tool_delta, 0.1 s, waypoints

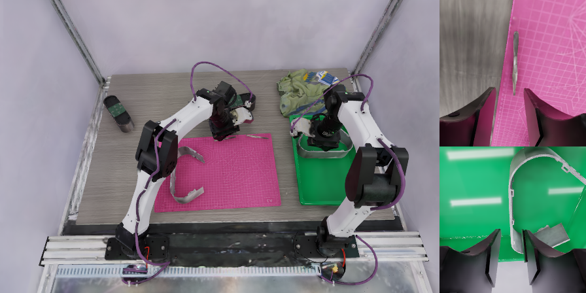R 337 849 486, -13 99 5, 3 -5 100, 30. L -24 920 580, 29 95 13, 22 6 -97, 35. Camera 962, -3 87 49, 100 3 0

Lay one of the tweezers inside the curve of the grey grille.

R500500500500500501499 L504506509496502502501
